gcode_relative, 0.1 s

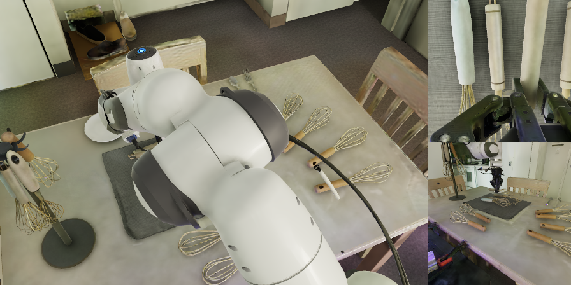R 677 81 80, -3 -3 -100, 100 -3 -3, 18. Camera -28 204 958, 59 -24 -77, -37 -93 0

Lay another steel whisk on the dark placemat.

G91 G1 X0.5 Y-0.6 Z-6.4 A-0.4 B0.1 C0.2 S0.1
